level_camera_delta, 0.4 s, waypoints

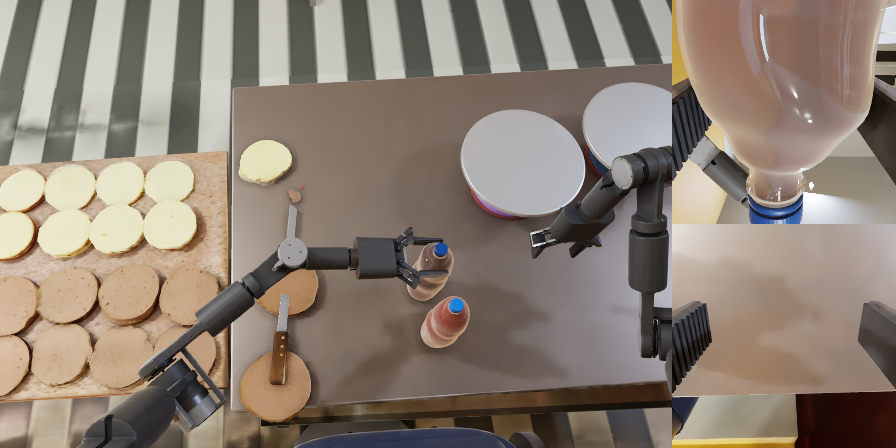R 456 1096 414, -1 100 -4, 100 1 2, 75. L 220 1107 411, 98 17 7, -7 1 100, 65. Camera 1326, -1 91 41, 100 1 0

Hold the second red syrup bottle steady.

R500500500500500500500 L497500501500500500458
